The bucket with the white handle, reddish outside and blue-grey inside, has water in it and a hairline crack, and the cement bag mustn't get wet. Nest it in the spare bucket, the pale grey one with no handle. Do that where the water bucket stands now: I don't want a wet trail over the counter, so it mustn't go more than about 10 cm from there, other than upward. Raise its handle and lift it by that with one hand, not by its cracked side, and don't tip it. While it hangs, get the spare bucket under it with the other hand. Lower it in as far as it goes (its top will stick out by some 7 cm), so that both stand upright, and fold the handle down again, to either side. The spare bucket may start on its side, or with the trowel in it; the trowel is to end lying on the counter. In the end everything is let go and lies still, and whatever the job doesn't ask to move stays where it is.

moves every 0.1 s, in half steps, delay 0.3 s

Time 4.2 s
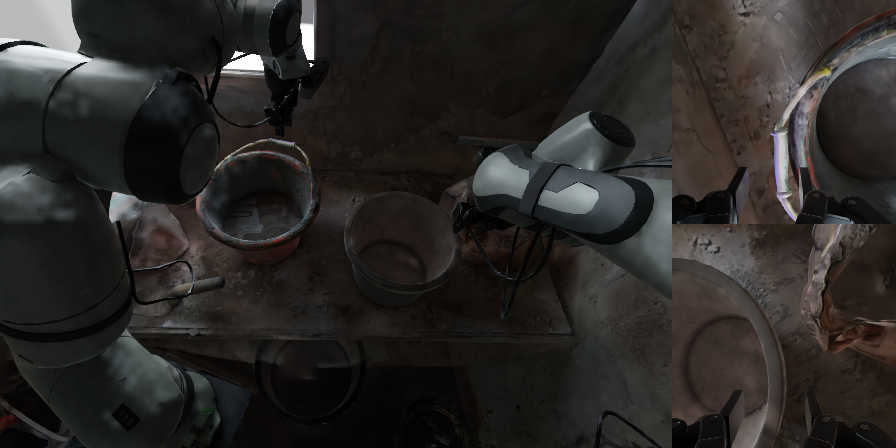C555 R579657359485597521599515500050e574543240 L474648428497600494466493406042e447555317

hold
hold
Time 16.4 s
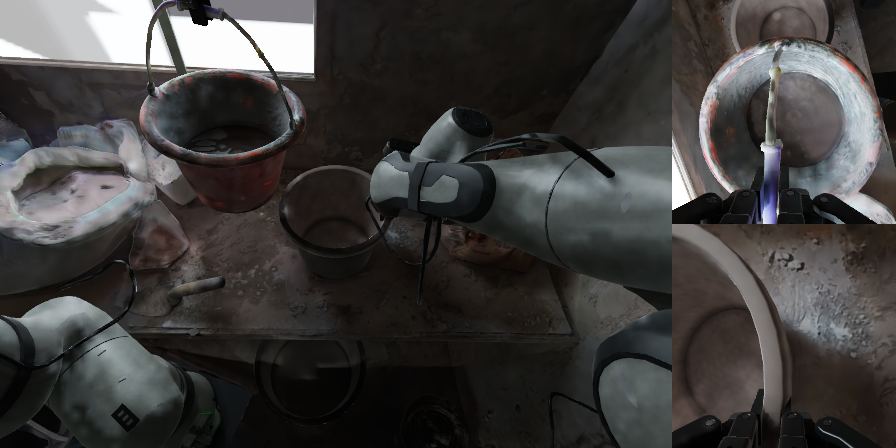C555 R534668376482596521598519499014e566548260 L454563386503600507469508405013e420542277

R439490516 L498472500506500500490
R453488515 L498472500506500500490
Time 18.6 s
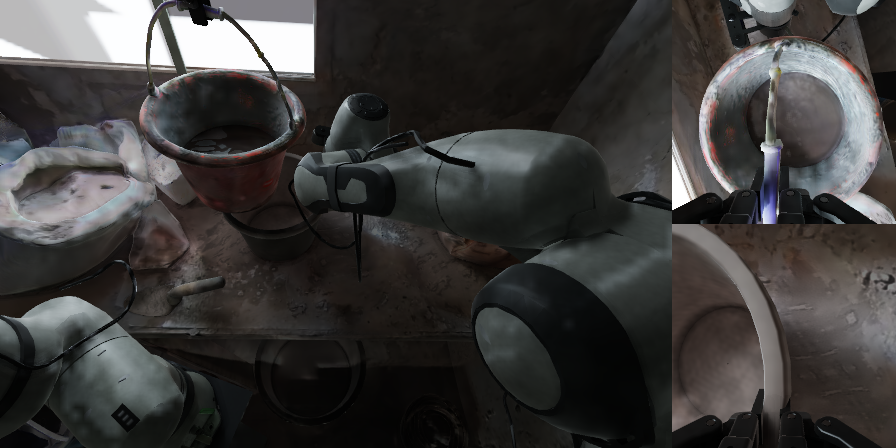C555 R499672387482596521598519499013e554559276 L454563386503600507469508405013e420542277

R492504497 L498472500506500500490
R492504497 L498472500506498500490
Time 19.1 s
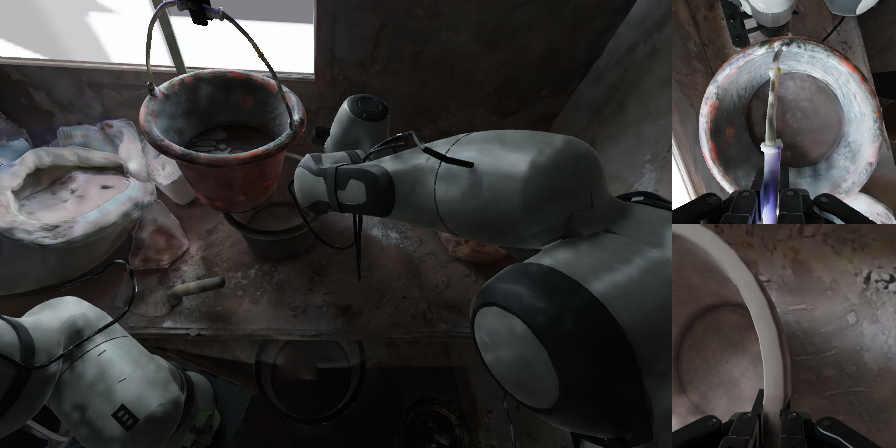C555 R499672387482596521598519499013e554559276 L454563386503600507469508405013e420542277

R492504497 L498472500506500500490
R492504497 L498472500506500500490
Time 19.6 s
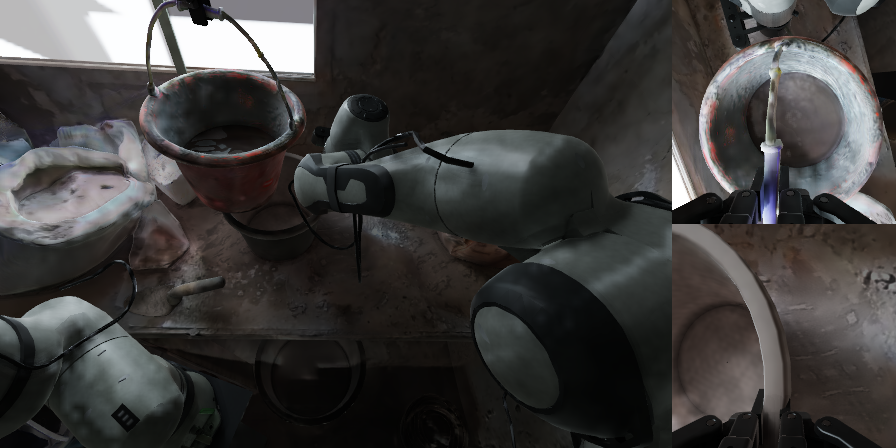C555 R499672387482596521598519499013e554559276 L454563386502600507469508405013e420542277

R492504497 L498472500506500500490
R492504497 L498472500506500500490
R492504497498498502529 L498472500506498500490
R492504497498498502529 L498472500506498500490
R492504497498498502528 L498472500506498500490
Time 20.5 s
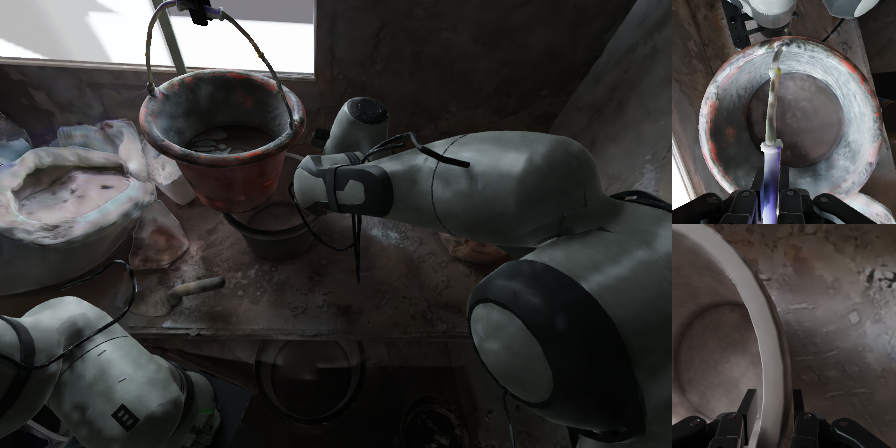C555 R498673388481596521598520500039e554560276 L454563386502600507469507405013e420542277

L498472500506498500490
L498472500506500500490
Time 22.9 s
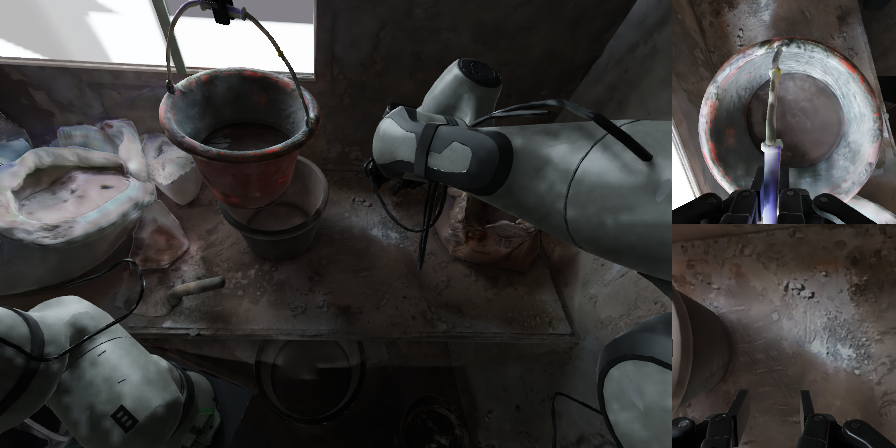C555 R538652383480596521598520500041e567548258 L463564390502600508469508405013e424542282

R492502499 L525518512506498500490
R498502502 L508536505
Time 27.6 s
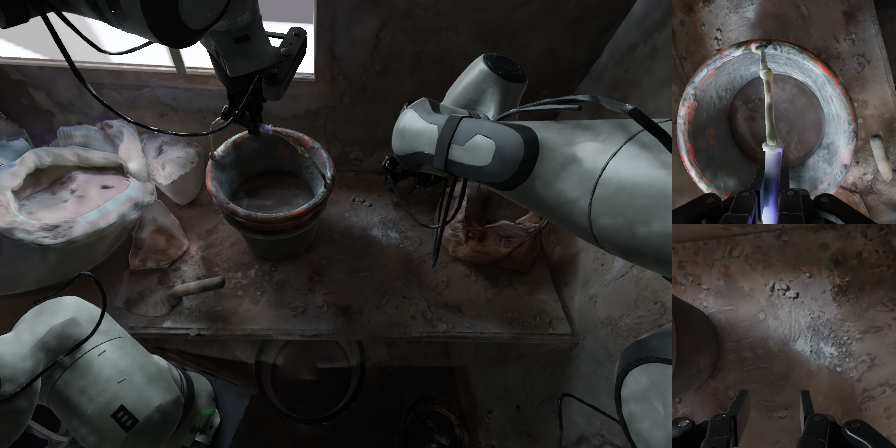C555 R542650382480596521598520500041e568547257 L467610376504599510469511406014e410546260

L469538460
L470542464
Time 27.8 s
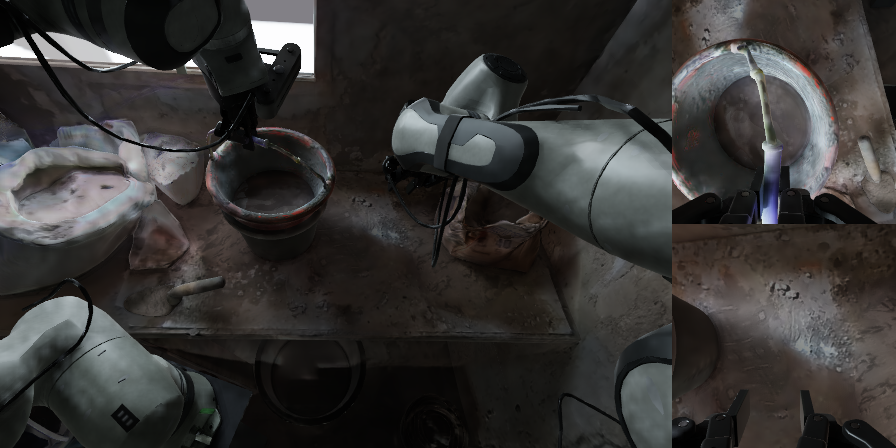C555 R542650382480596521598520500041e568547257 L465612372504599510469511405014e407547256

L470544466
L472540472
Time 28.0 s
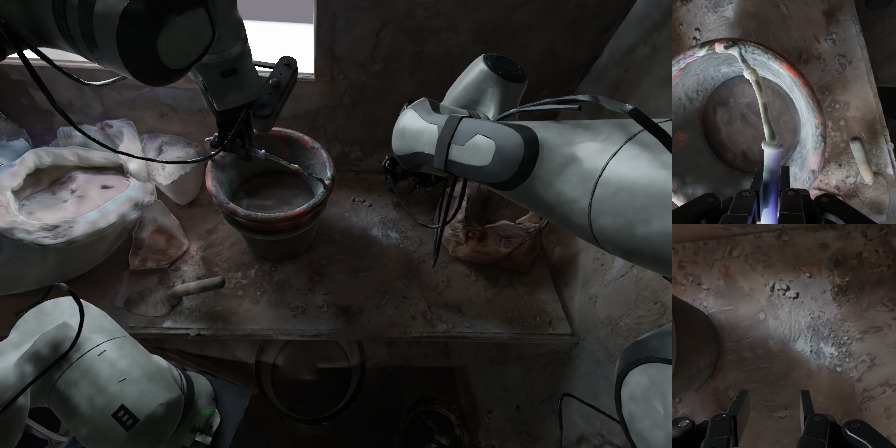C555 R542650382480596521598520500041e568547257 L463616366505599510469511405014e405549252

L472546476
L473548478
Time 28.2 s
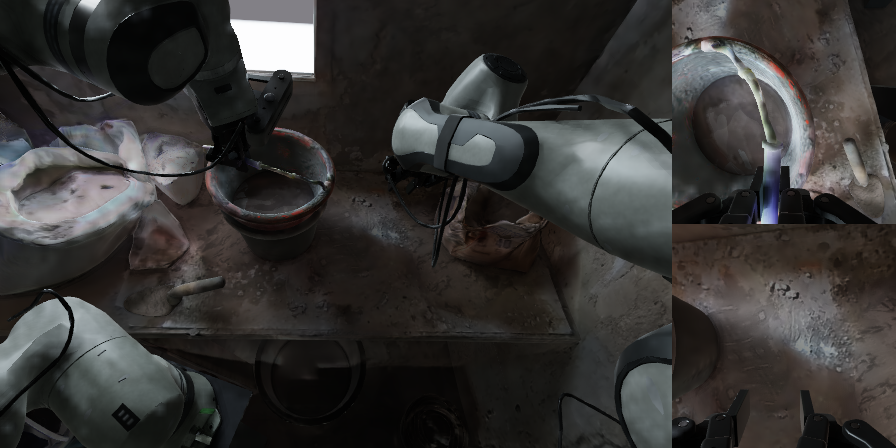C555 R542650382480596521598520500041e568547257 L462619362504600509469510405014e403551249

L475548478
L479538487
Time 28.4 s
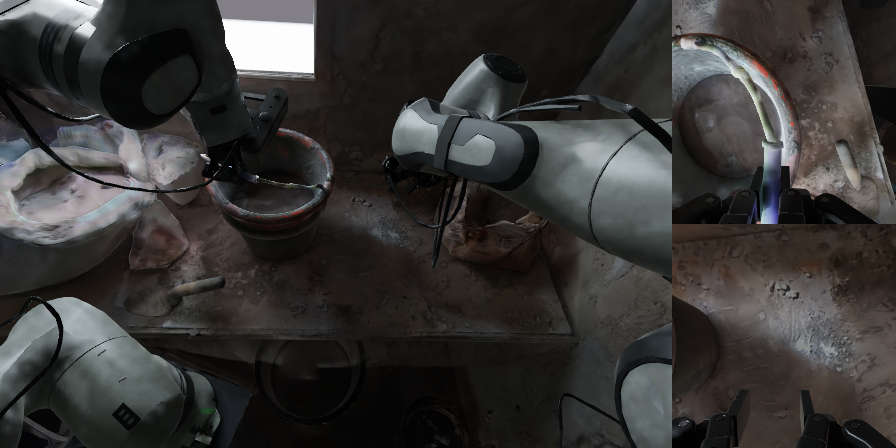C555 R542650382480596521598520500041e568547257 L461622359504599509469510405014e401553245

L482532493
L482530495
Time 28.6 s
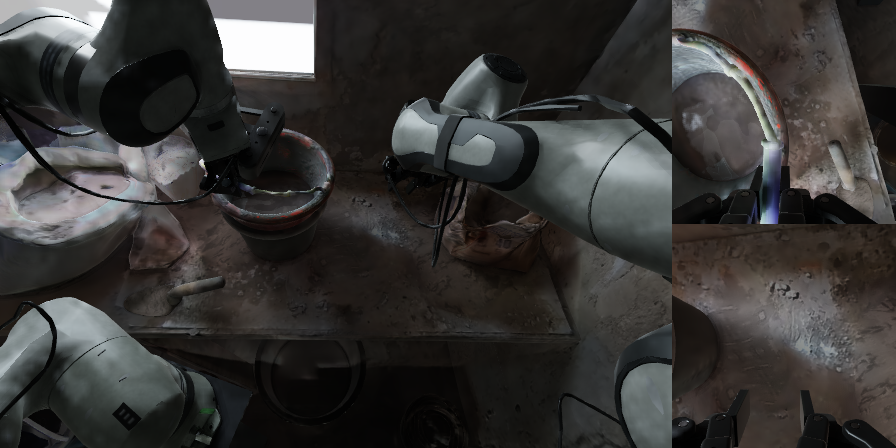C555 R542650382480596521598520500041e568547257 L459627355504600509469510405014e400555243

L482526497
L484516503
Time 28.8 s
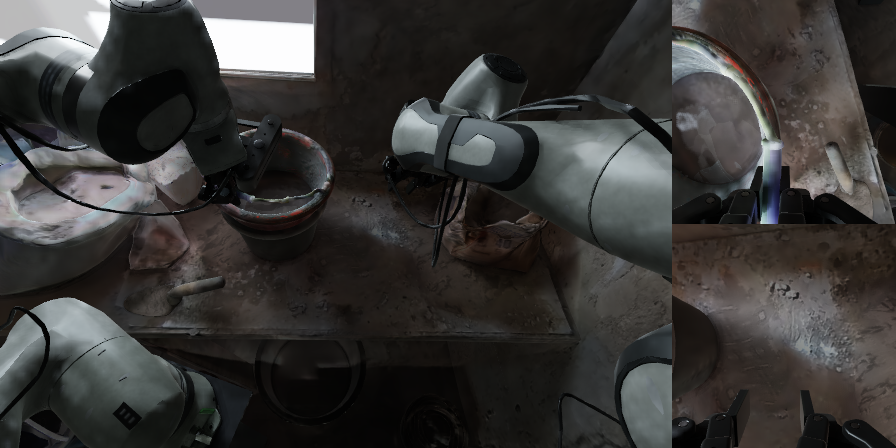C555 R542650382480596521598520500041e568547257 L458630354504600509469510405014e399556241

L484514505
L486514505
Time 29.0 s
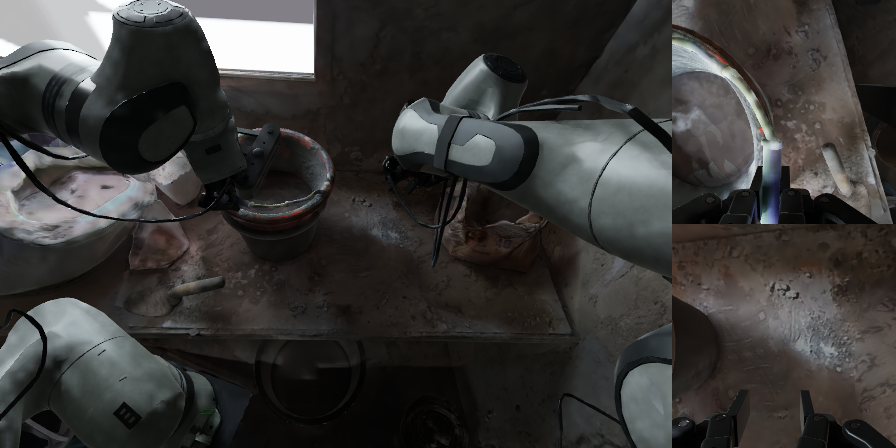C555 R542650382480596521598520500041e568547257 L458633353504600509469510405014e398557240

L486518503
L486518503
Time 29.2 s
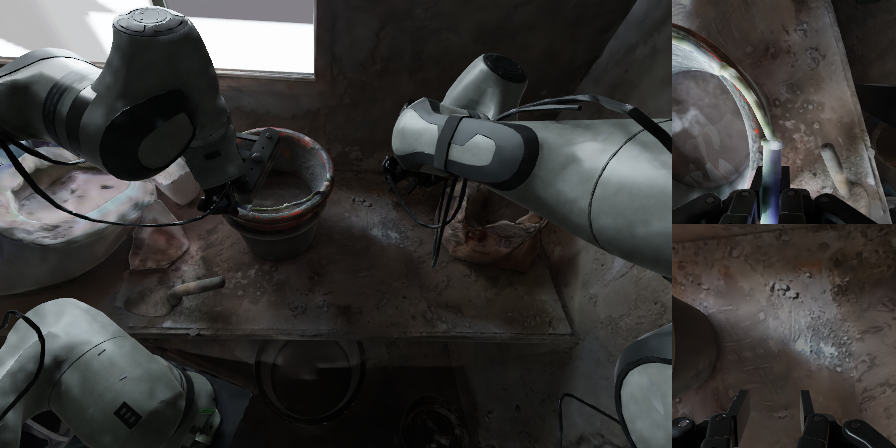C555 R542650382480596521598520500041e568547257 L458633352504600509469510405014e398557240

L486516503
L486512505
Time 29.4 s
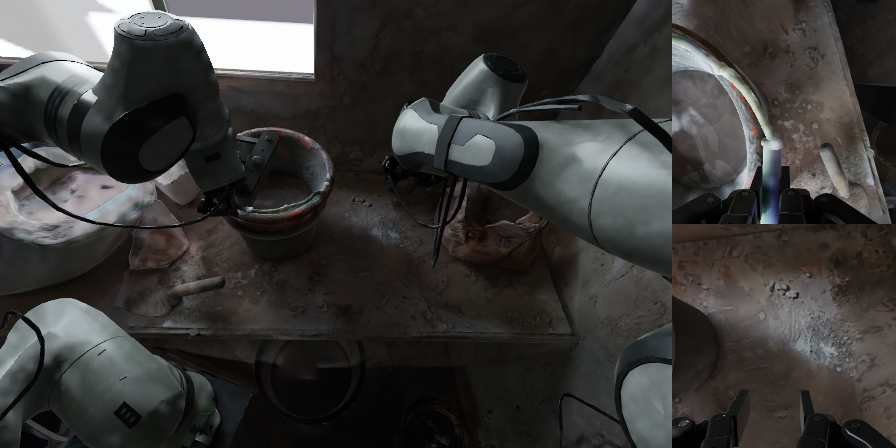C555 R542650382480596521598520500041e568547257 L457635352504600509469510405014e398557239

L486506507
L489502509
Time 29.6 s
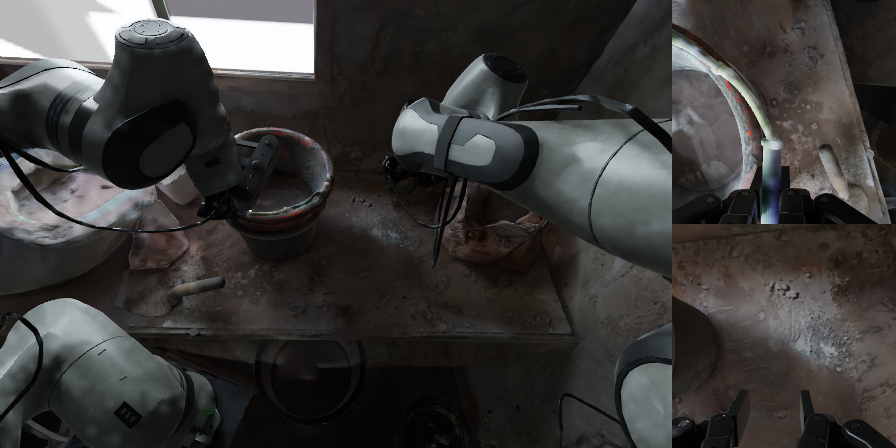C555 R542650382480596521598520500041e568547257 L457636351504600509469510405014e398558239

L489502509
L489502509
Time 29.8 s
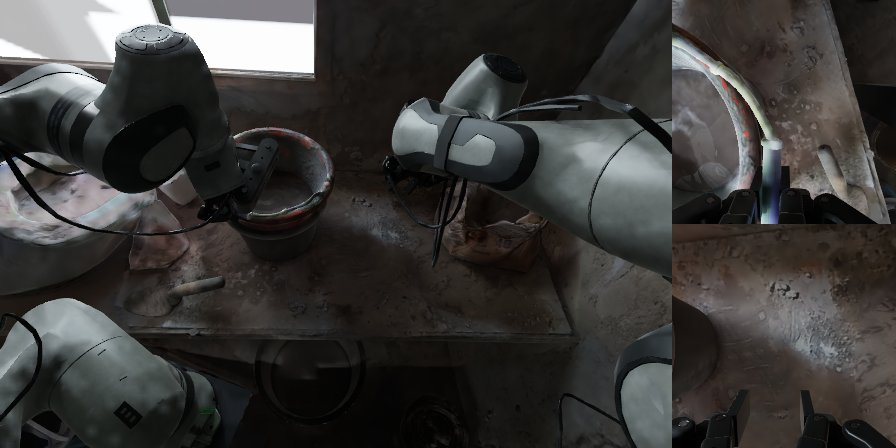C555 R542650382480596521598520500041e568547257 L457637351504600509469510405014e398558239

L489502509
L489502509
L489500509
L489500509
L489500509
L489500509
L489500509
L489500509
L489500509
L489500509502498502527
L489500509502498502526
L489500509502498502526
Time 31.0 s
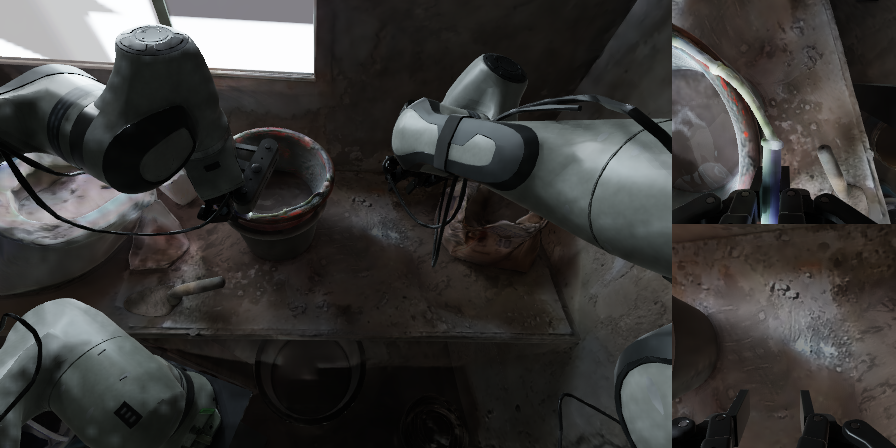C555 R542650382480596521598520500041e568547257 L457637351504600509469510405014e398558239

L498502500500500500517
L500502500500500500508
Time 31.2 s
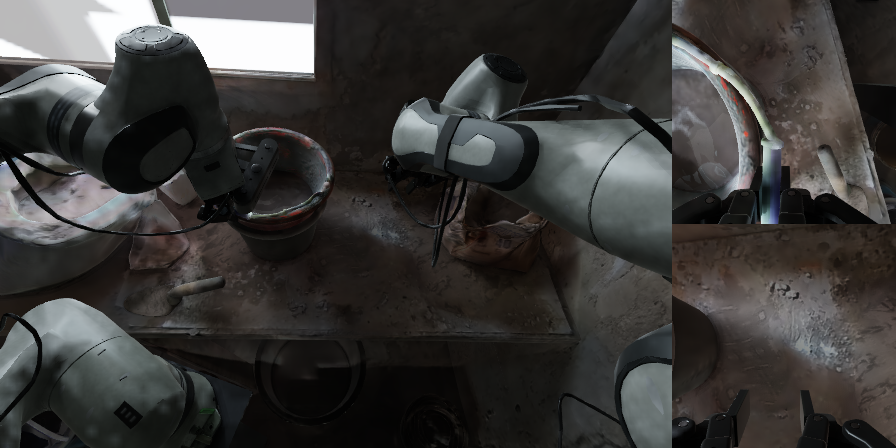C555 R542650382480596521598520500041e568547257 L456637352503599510470510405024e398558239

hold
hold
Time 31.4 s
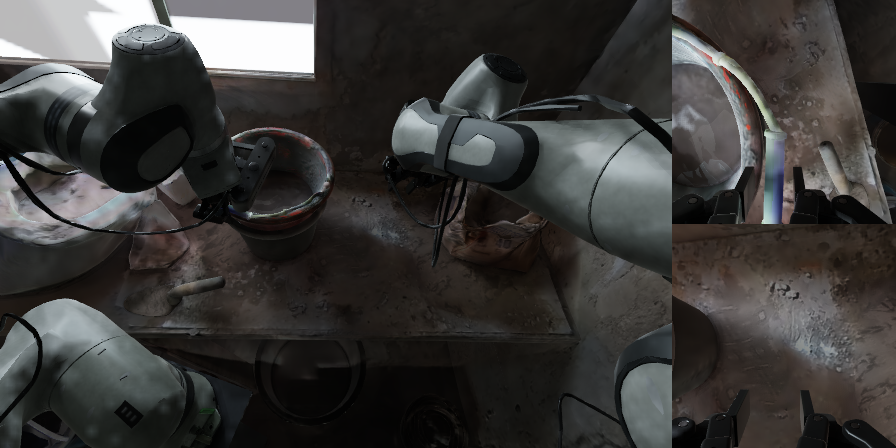C555 R542650382480596521598520500041e568547257 L455637352503599509470510405041e398558239

hold
hold
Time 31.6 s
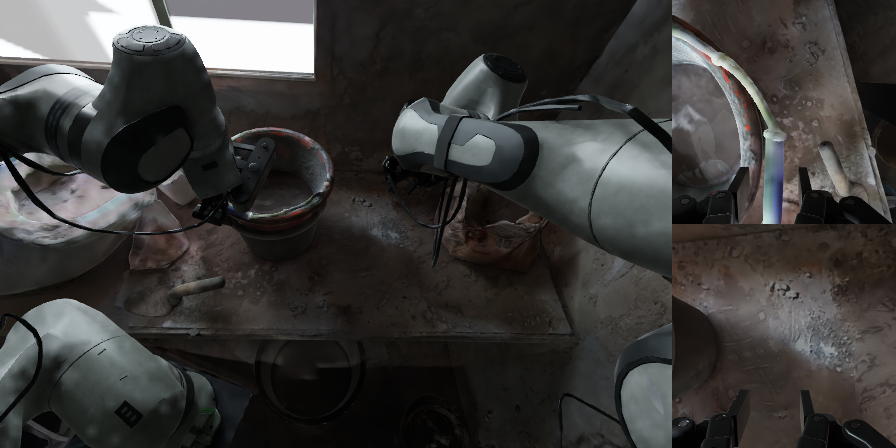C555 R542650382480596521598520500041e568547257 L455637352503599510470510405041e398558239

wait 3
L498486500
L498472498
L494448492
L491434489
L475424490
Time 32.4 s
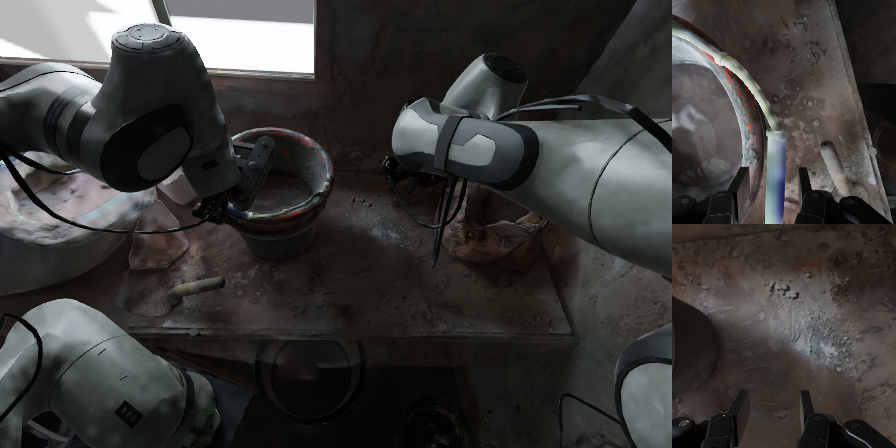C555 R542650382480596521598520500041e568547257 L455635352503599510470510405041e398558238

L461424492
L460436495
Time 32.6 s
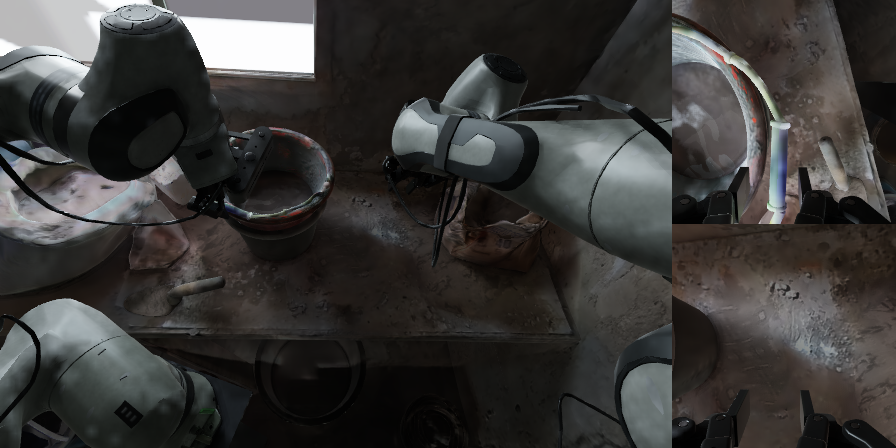C555 R542650382480596521598520500041e568547257 L454628352503599510470511405041e397559237

L466448494
L484476495
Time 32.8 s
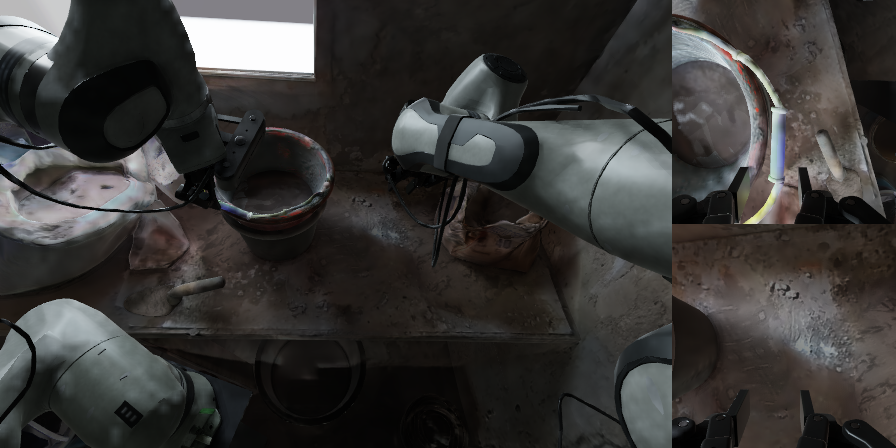C555 R542650382480596521598520500041e568547257 L451620351503599510470510405041e396560236

L494494496
L500504498
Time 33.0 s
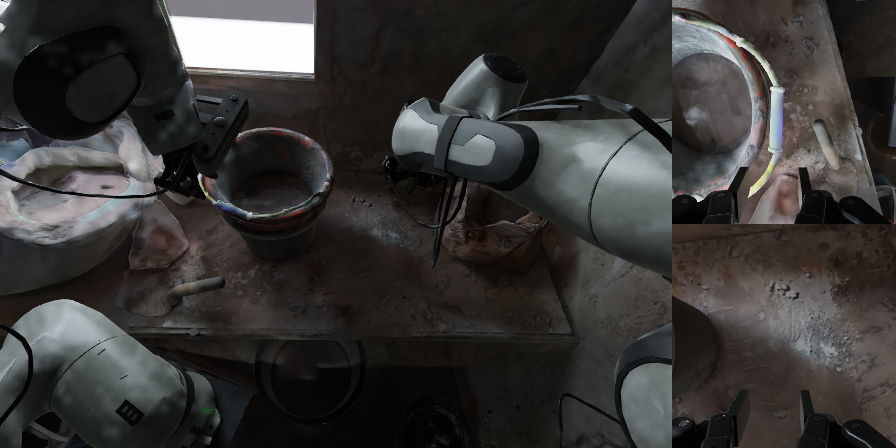C555 R542650382480596521598520500041e568547257 L447614351503599510470510405041e396561235

hold
hold
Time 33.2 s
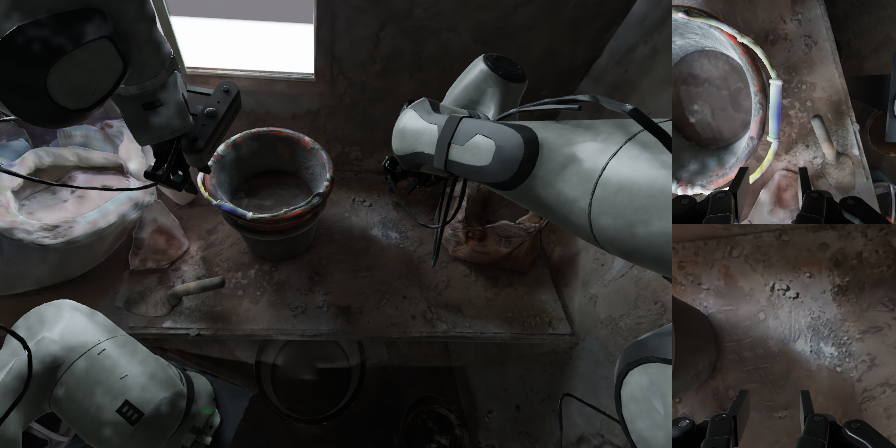C555 R542650382480596521598520500041e568547257 L446613351503600509470510405041e396561235

hold
hold
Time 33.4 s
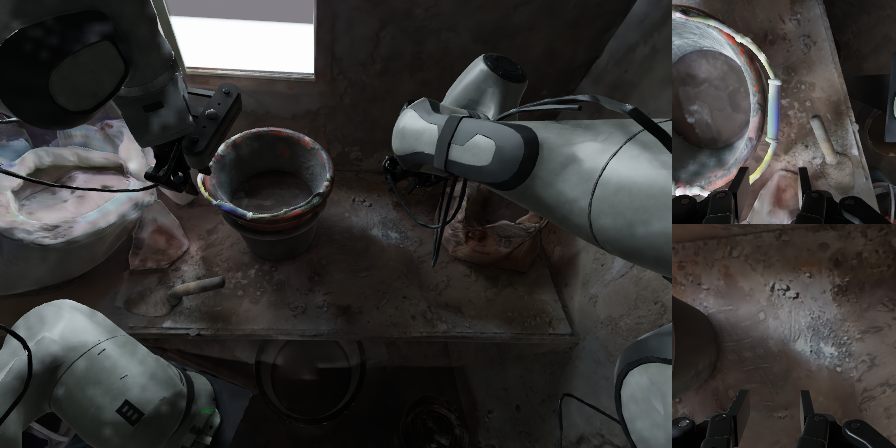C555 R542650382480596521598520500041e568547257 L446614351503600509470510405041e396561235

hold
hold
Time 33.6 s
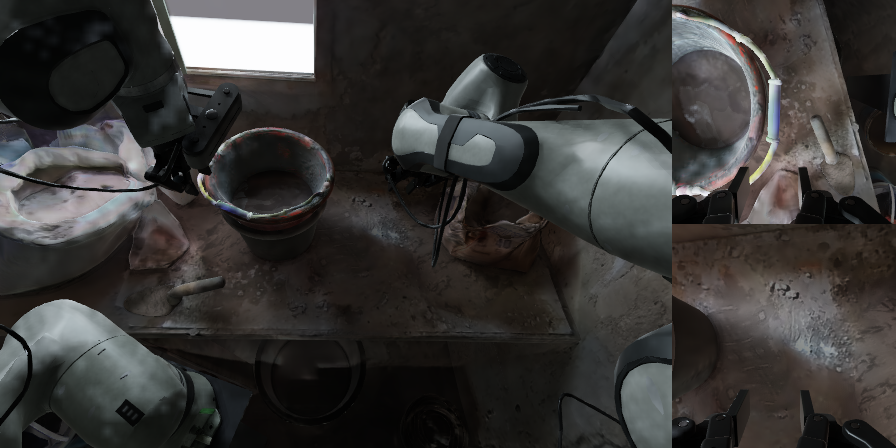C555 R542650382480596521598520500041e568547257 L446614351503599509470510405041e396561235

hold
hold
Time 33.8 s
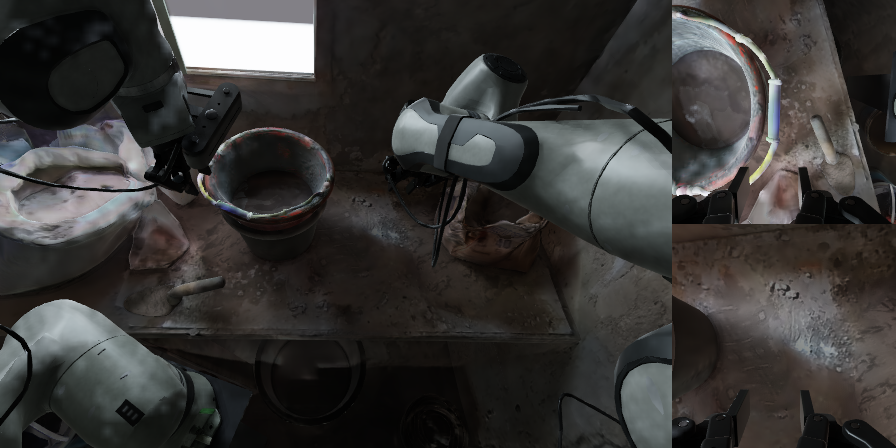C555 R542650382480596521598520500041e568547257 L446614351503599510470510405041e396561235

hold
hold
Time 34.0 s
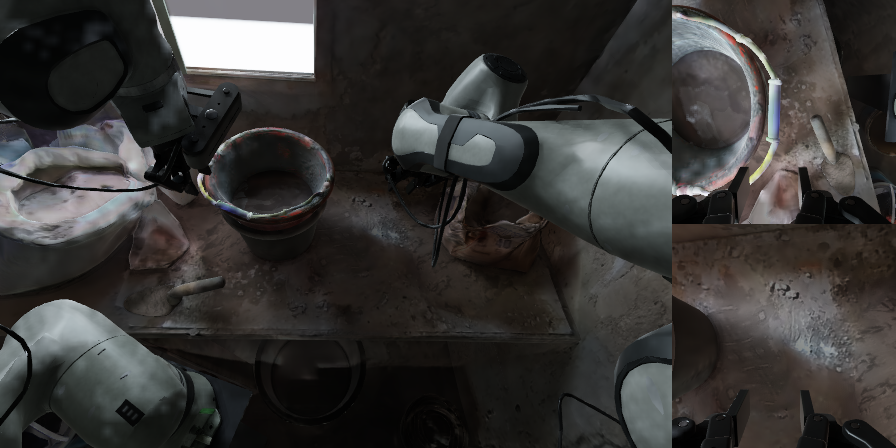C555 R542650382480596521598520500041e568547257 L446614351503599510470510405041e396561235

hold
hold
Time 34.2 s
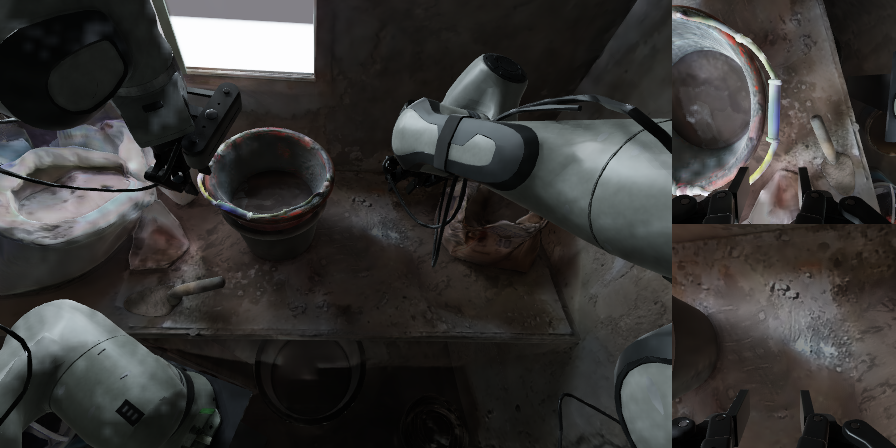C555 R542650382480596521598520500041e568547257 L446614351503599510470510405041e396561235

hold
hold
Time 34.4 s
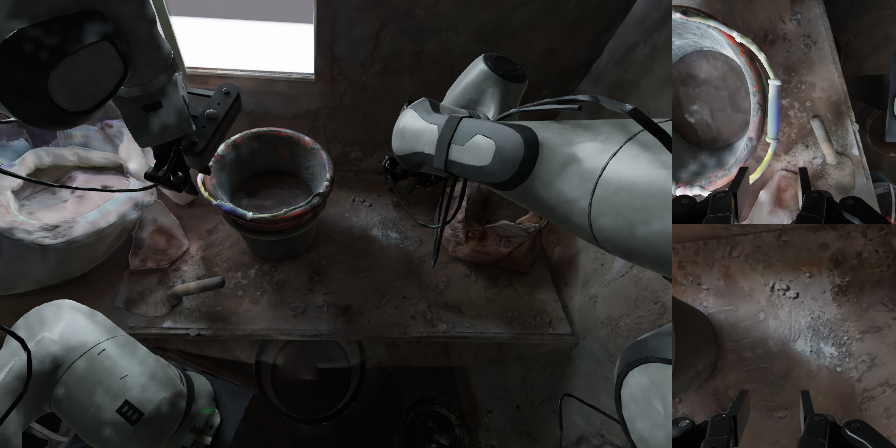C555 R542650382480596521598520500041e568547257 L446614351503599510470510405041e396561235

done
